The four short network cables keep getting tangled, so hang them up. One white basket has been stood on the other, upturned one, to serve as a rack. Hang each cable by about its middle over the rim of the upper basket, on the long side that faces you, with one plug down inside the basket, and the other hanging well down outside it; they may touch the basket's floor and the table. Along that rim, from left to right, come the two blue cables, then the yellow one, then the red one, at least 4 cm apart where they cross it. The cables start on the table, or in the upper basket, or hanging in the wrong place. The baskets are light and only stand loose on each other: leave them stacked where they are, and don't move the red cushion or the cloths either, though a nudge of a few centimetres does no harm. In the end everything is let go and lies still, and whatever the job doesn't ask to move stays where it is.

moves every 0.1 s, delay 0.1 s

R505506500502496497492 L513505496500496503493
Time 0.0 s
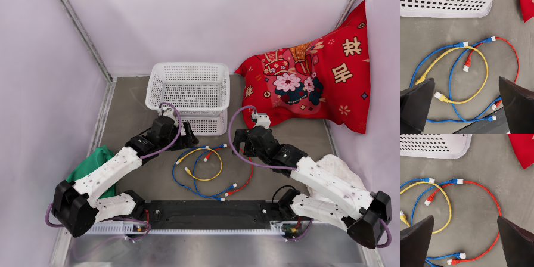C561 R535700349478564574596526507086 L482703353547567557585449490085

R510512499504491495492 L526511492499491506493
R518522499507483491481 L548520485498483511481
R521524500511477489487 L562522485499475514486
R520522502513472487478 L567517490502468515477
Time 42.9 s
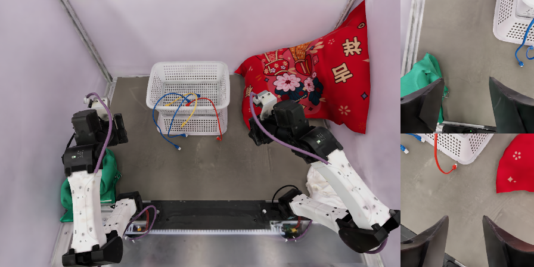C561 R542670348460561568587502550046 L418671349492563577599496513059

hold
hold
hold
hold
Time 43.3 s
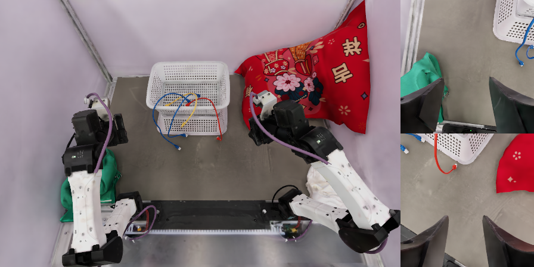C561 R542670348460561568587502550046 L418672349492563577599496514059

hold
hold
hold
hold
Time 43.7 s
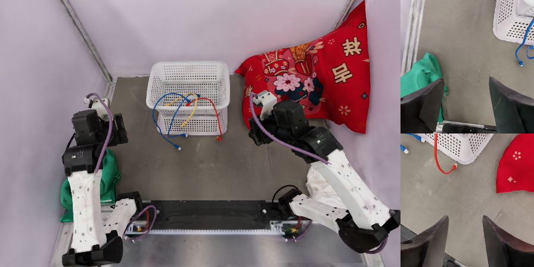C561 R542670348460561568587502550046 L418672349492563577599496514059

done
